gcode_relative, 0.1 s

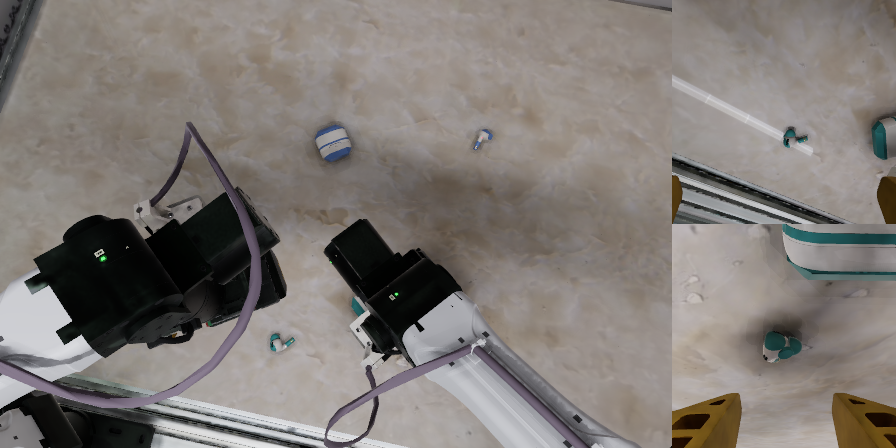R 270 -104 51, 32 -27 -91, 64 77 0, 43. L 198 134 150, 10 -6 -99, 54 -84 11, 91. Camera 151 -7 779, 24 6 -97, 21 -98 -1

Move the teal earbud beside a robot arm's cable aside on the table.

T1 G91 G1 X-0.8 Y-0.7 Z-6.0 A-0.1 B0.0 C-0.2 S43.2
T2 G91 G1 X0.0 Y0.0 Z0.0 A0.0 B0.0 C0.0 S91.4
